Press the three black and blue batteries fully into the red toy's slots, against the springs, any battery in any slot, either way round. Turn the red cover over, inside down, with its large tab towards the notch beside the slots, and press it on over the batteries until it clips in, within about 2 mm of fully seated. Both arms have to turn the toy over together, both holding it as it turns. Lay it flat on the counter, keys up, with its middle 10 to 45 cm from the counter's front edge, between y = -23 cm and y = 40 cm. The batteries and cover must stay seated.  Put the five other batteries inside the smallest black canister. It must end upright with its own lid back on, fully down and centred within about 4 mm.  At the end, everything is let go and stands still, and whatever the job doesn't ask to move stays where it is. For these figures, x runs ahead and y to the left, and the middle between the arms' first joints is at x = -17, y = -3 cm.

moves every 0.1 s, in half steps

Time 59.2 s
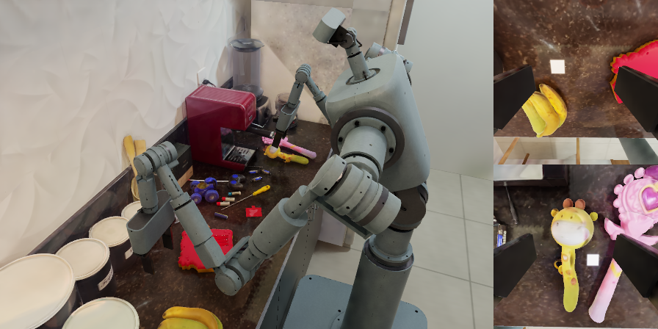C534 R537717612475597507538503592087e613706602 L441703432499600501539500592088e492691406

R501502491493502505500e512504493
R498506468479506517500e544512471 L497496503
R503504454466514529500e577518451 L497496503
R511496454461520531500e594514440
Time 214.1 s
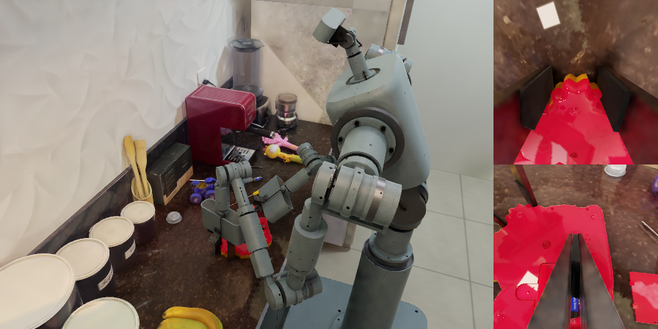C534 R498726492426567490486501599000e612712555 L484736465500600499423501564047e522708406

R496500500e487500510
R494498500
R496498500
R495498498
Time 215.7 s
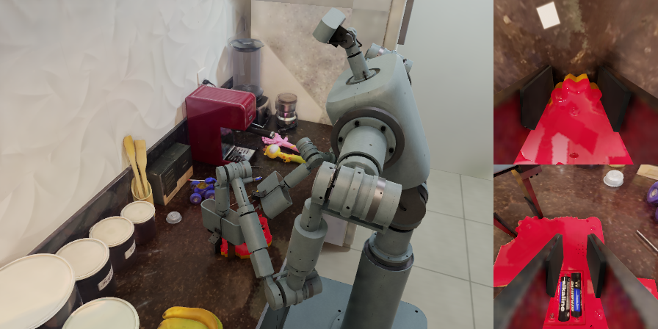C534 R497720491426567489486501599025e608711554 L484736465500600499423501564047e522708406

R506502500502500499475
R514504498502500499475
R516506498500500500492
R511504500
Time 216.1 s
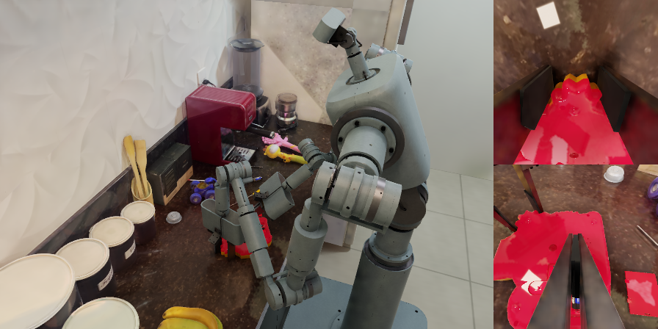C534 R499722491427567490486500599000e609711554 L484736465500600499423501564047e522708406

R512506502
R515508500
R516510502
R512506502
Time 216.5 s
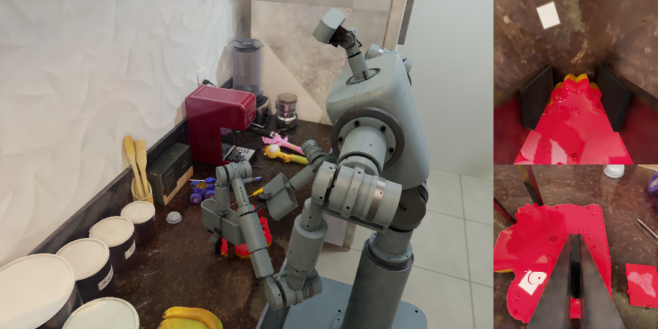C534 R502723492427567490486500599000e612712555 L484736465500600499423501564047e522708406

R507508501
R504512500
R503514501
R503510501
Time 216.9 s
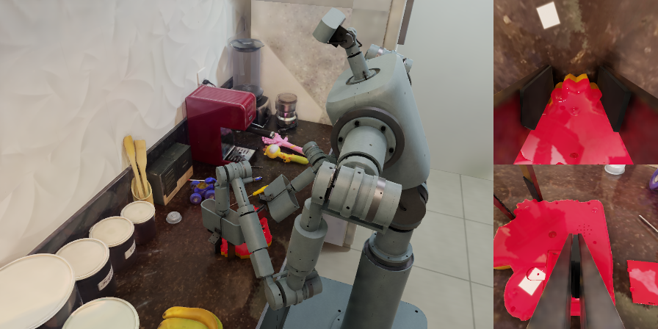C534 R503724492427567489486501599000e614712556 L484736465500600499423501564047e522708406

R500510500
R500510500
R502510499
R500510500
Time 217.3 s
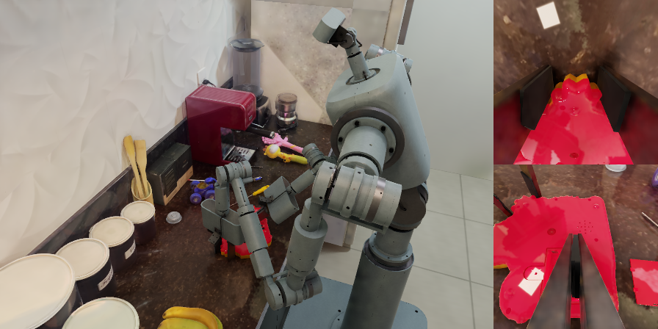C534 R503726492426567489486501599000e615712557 L483736465500600499423501563047e522708406

R500510500
R500508500e512500493
R501510502e514500492
R503512501
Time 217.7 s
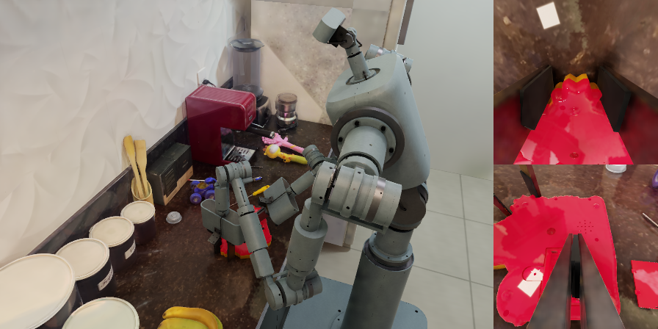C534 R502727491425566489486500599000e616712556 L483736465500600499423501563047e522708406

R502510499
R500500500
R500500500
R502502499
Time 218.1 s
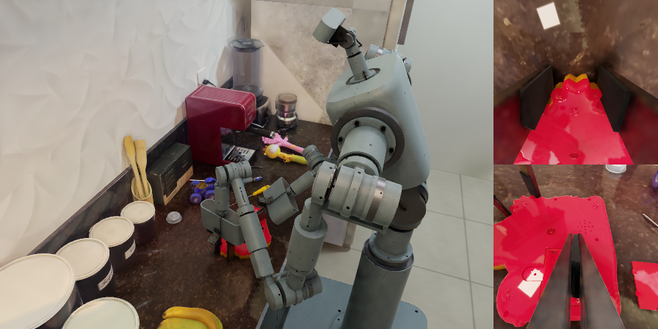C534 R502727491425566489486500599000e616712556 L483736465500600499422501563047e522708406

R503500501
R503500501
R501498502
R500498500
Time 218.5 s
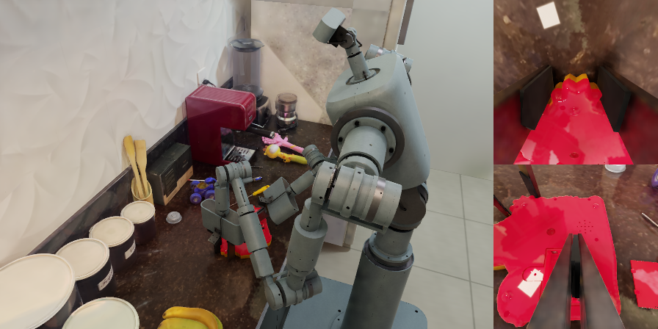C534 R502727492426566490486500599000e616712556 L483736465500600499422501563047e522708406

hold
R500478500
R500456500
R515452494500500500540
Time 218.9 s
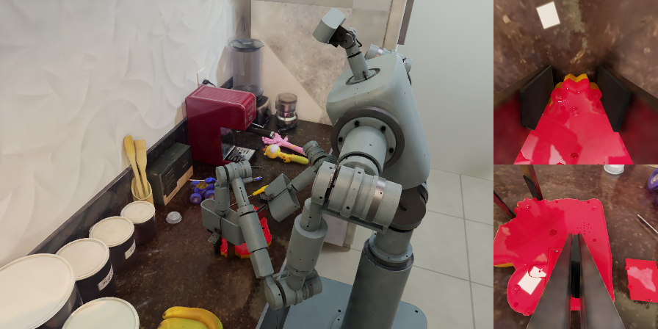C534 R504722492427568490486500599007e615712554 L483736465500600499423501563047e522708406

R530450488499500503540
R518472491499500503540
R505494496500498500520
hold
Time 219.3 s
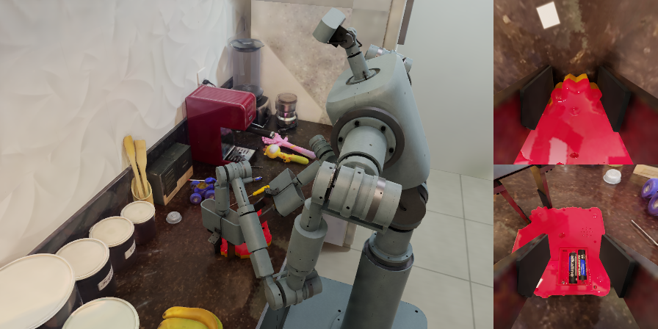C534 R507717490426567489486500599056e616711552 L483736465500600499423501563047e522708406

hold
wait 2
R500502500499500498500e503500497
R500506500493498494500e513498490
R502510504487494490500e530498483
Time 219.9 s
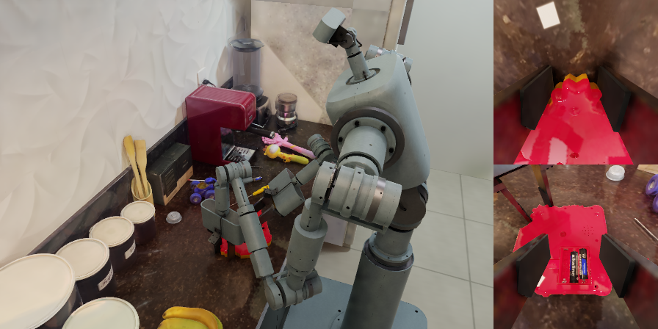C534 R507718490428568486484503599056e618711550 L483736465500600499423501563047e522708406

R502516510484490487500e543496478
R502516516478490488500e551494472
R500514530474494489500e559490469
R498512548473496492500e562486468
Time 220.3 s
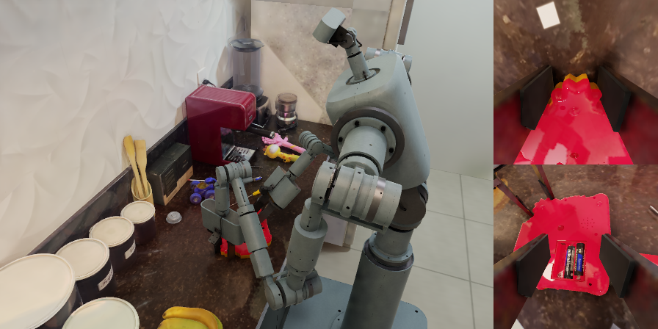C534 R507721495436570469477521595056e629709545 L483736465500600499423501563047e522708406

R497510566471500499500e565484469
R498510585474506504500e567482473
R503512602481510506500e561480475
R507514612486512508500e555478475
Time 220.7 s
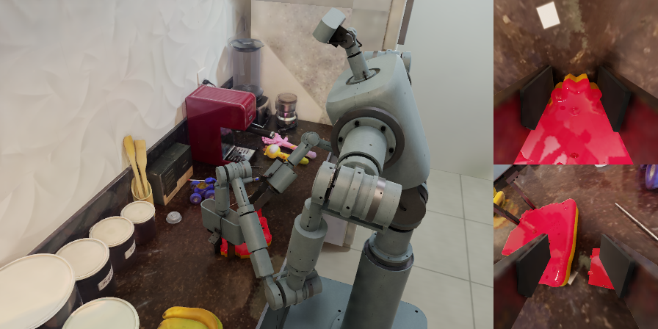C534 R506722513431561460478536591056e642706539 L483736465500600499423501563047e522708406

R511514612489514509500e550480479
R517512603492514508500e541482485
R516512582496512506500e532486489
R512508549499508503500e521490493
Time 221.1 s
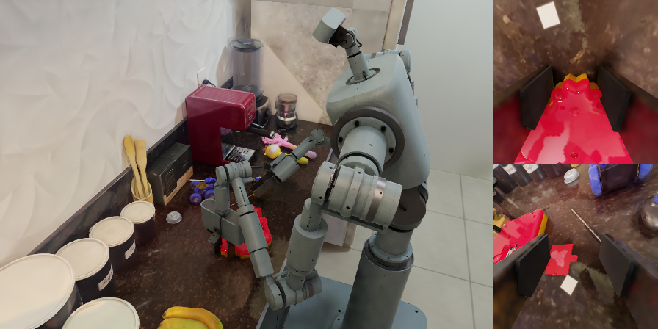C534 R509724533425554463484539591056e649702536 L483736465500600499423501563047e522708406

R506504519e507496497
R502502504
hold
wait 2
R499504513506496504500e501508519
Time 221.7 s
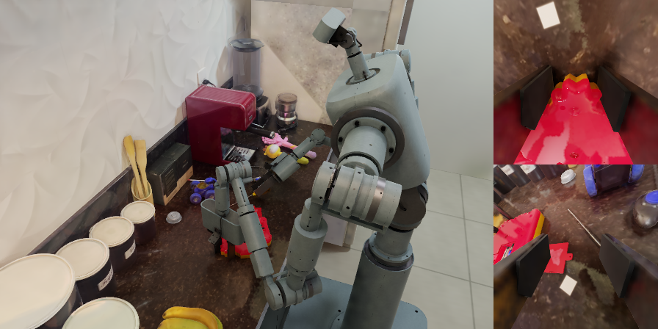C534 R509724534424554464484538591056e650703539 L483736465500600499423501563047e522708406

R493510546522482511500e495526573
R490516586539470516500e488542633
R486512618547466520500e483536663
R487504620544470517500e482522652
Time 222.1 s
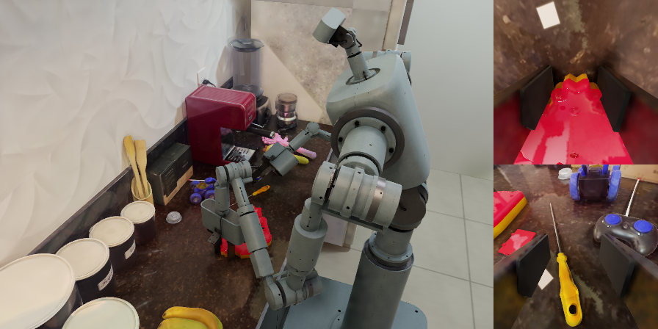C534 R507726552425555462461509591056e648709561 L483736465500600499423501563047e522708406

R487496585529482512500e487508600
R494498539510494504500e496502543
R499500509
hold
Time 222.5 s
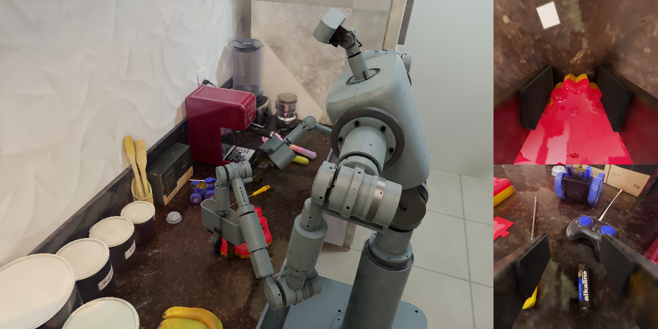C534 R506725560425555463456500590056e646710572 L483736465500600499423501563047e522708406

hold
hold
R500506506500508500476
R500512511500514500476
R502514510500516500492
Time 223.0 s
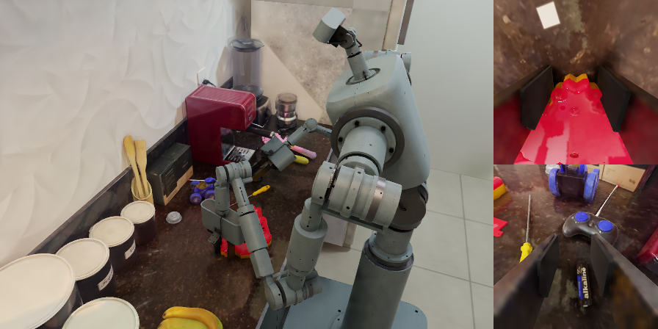C534 R506727562423555468462500592034e648709569 L483736465500600499423501563047e522708406

R501514513500516500500
R501512508500512500500
R502512504
R502514499
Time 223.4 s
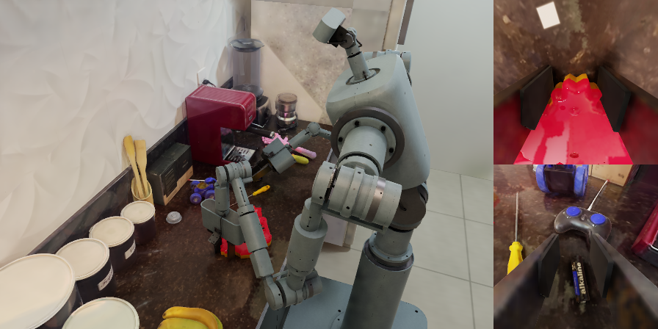C534 R506729563421555474468499595033e651708564 L483736465500600499423501563047e522708406

R500510500
R500510500
R500510500
R502508499
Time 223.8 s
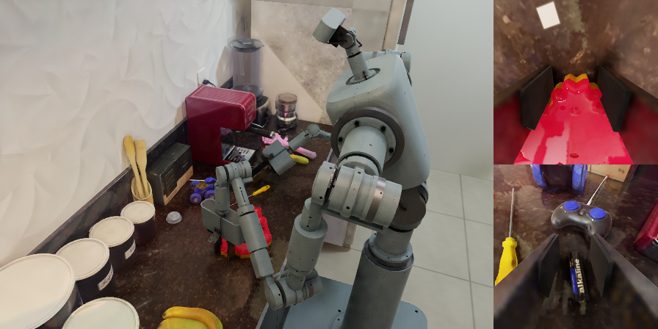C534 R506731564421555474469499595033e651708564 L483736465500600499423501563047e522708406

R502506499
R500508500
R500508500
R500506500
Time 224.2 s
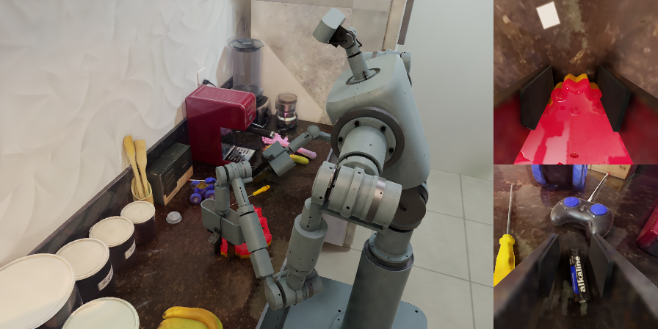C534 R506733564421555474469499595033e652708564 L483736465500600499423501563047e522708406

R500506500
R500506500
R500506500
R500506500
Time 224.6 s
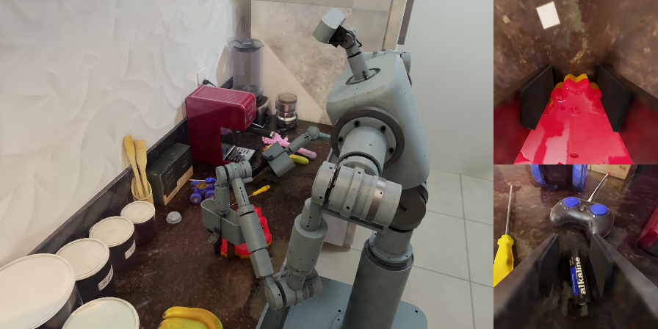C534 R505733564420554474469500595033e652708564 L483736465500600499423501563047e522708406

R502504499
R502506499
R500506500
R500500500
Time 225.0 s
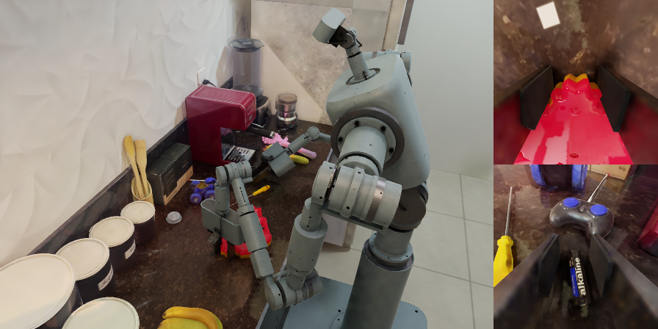C534 R505733564420554474469500595033e652708564 L483736465500600499423501563047e522708406

R500500500
R501500502
R503498501
hold
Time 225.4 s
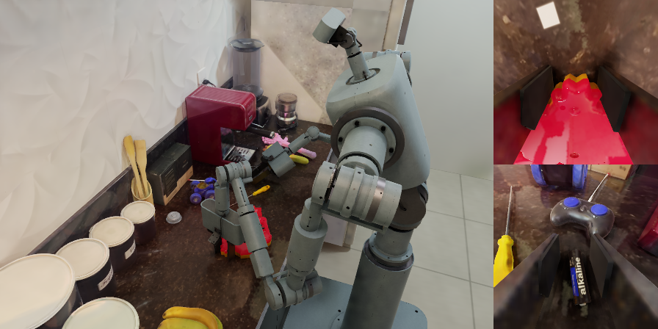C534 R505733564420554474469500595033e652708564 L483736465500600499423501563047e522708406

hold
hold
R500500500500500500467
R502500499500500500467
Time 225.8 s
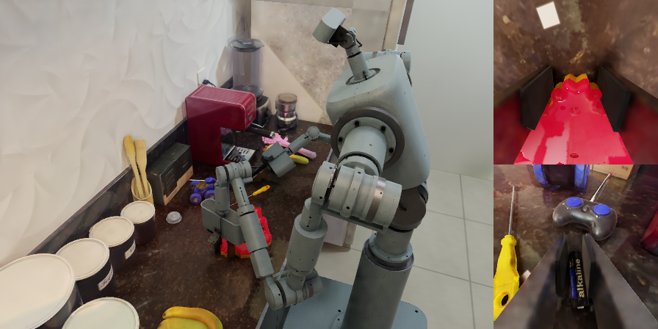C534 R505733563420554474468500595014e652708564 L483736465500600499423501563047e522708406

R502500499500500500485
R500500500500500500488
R501500502500500500488
R501500502500500500488
R500488500
R500472500
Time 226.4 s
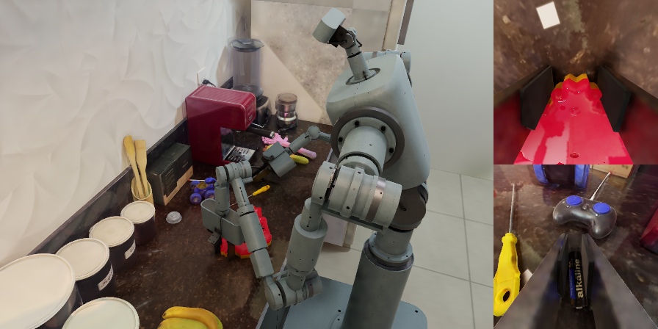C534 R506732563421555474468500595013e652708564 L483736465500600499423501563047e522708406

R500458485
R500452468
R498470479
R498490494
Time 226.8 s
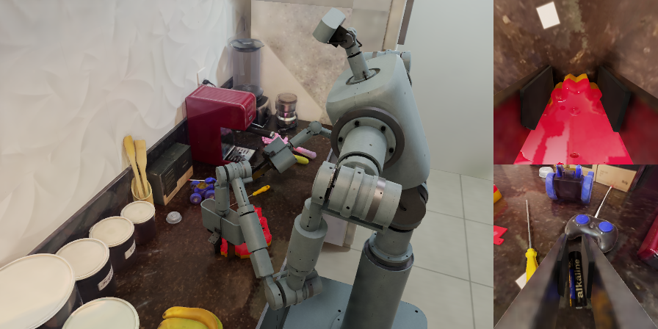C534 R506725560421555474468500595013e651708561 L483736465500600499423501563047e522708406

hold
hold
R498502496499502498490e500500494
R496510491496510495490e498498479
R491516484493518494490e497496460
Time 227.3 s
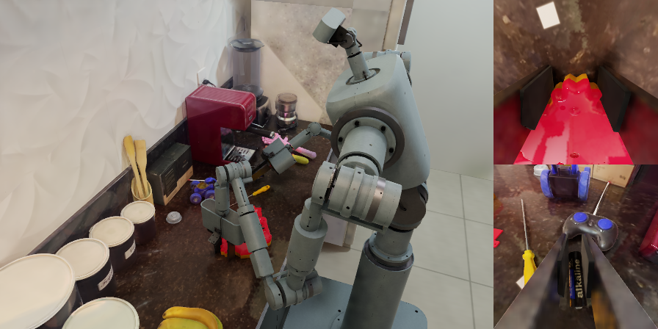C534 R505727559421557478474502597013e650708558 L483736465500600499423501563047e522708406

R486518477492524492490e492494445
R484518472490528491490e489492435
R484512472488532492490e488488429
R483504470489532494490e487484427
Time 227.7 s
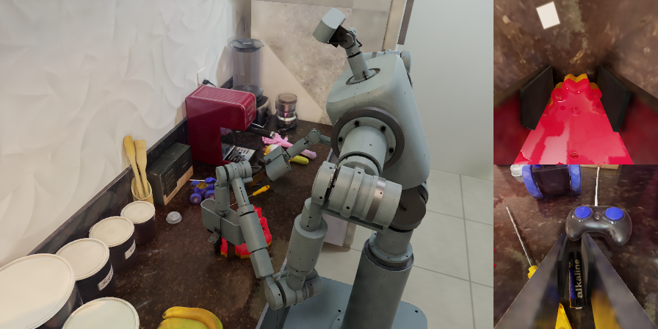C534 R503730555421560490494510599013e648706546 L483736465500600499423501563047e522708406

R482496473490532497490e486482430
R483488475489530500490e488480434
R486484477491524499490e488480444
R489484485494518500490e489484457
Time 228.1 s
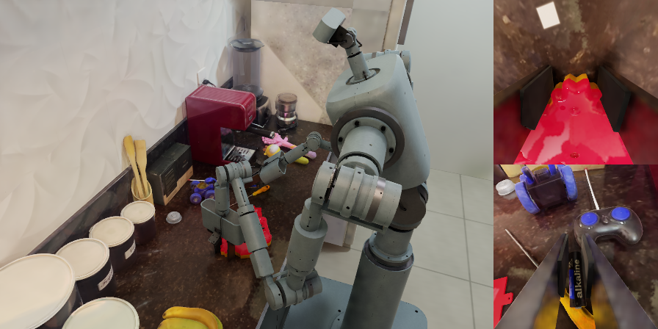C534 R499728550421561504519517597013e645702532 L483736465500600499423501563047e522708406

R492488490496510502490e496490476
R498496494e499496492
hold
hold
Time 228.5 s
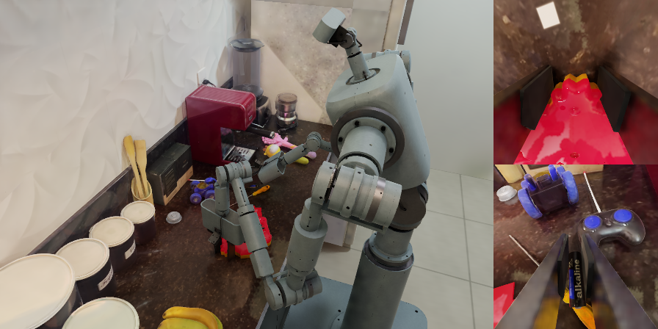C534 R498727549421560506522519596013e645701530 L483736465500600499423501564047e522708406

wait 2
R499500498e502500504
R498504494503502501490e504502505
R495506489505504502490e505502507
R493510479508504503490e506504510
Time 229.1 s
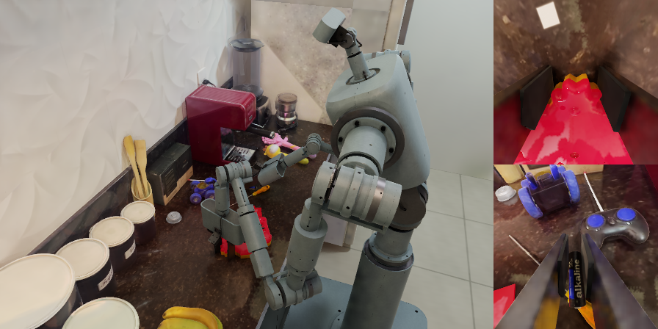C534 R498728547420559510524517596013e646701530 L483736465500600499423501564047e522708406

R490508471511504506490e507504512
R489504463513502510490e508506514
R487498453513500512490e509506518
R489492442513498516490e508508518
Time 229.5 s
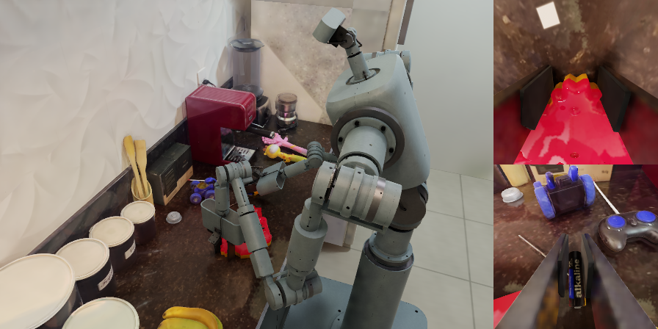C534 R495728539416551517525510596013e648702533 L483736465500600499423501564047e522708406

R491484430515494520490e513506521
R494482416514488523490e511508521
R497476404512484523490e512508523
R506476394510482524490e509506522
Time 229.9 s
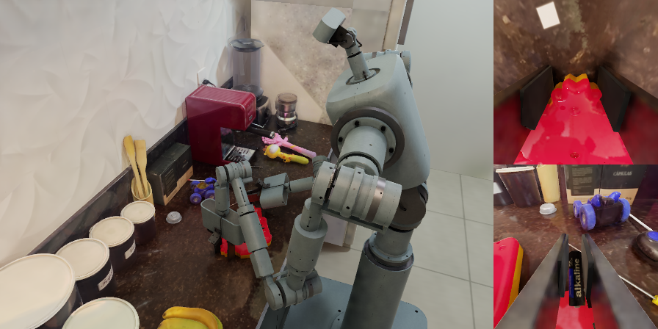C534 R494724523408536514517505598013e650704537 L483736465500600499423501564047e522708406

R513476389508478525490e512506523
R521480388507474521490e512506523
R528484389503474518490e508506520
R531490401504476516490e508504518
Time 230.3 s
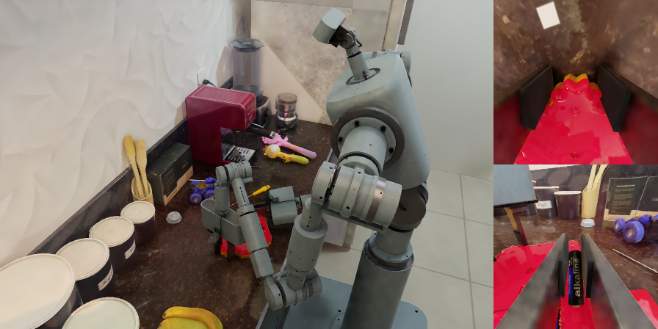C534 R498718497402518496496502600013e652705542 L483736465500600499423501564047e522708406

R530494416503478514490e506504515
R525498440501484508490e505502511
R515500468502492504490e502502506
R506500489e500502504
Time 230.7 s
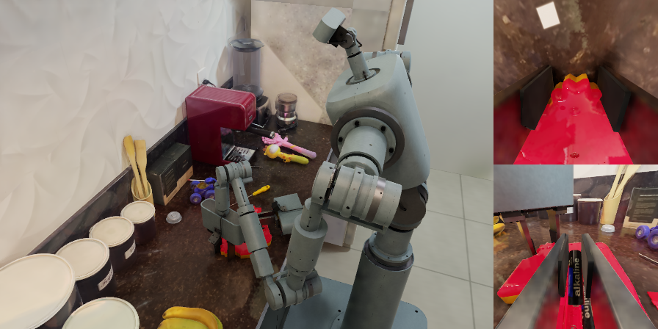C534 R502717486402512487486500599013e653705544 L483736465500600499423501564047e522708406

hold
hold
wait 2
R499506498e496502502
R496516500e492504501
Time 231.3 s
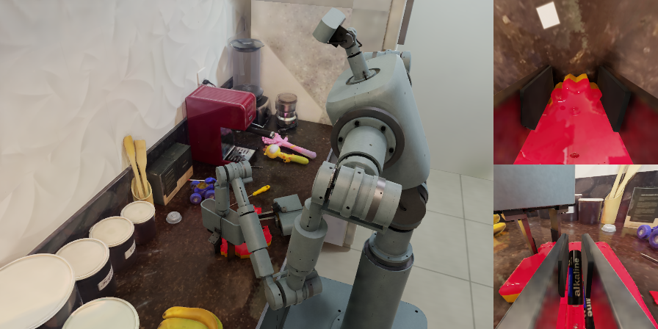C534 R502719485402512486486500599013e652706545 L483736465500600499423501564047e522708406

R494516500e492504501
R497508499e494502500
hold
hold
